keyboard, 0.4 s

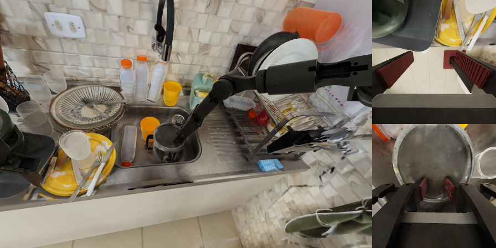R 83 606 451, -22 96 16, 33 -8 94, 35. L -313 458 153, 1 100 0, 98 -1 18, 86. Camera 721, 15 73 67, 98 -21 0

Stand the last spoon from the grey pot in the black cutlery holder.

R> a4 f22 w4 x7
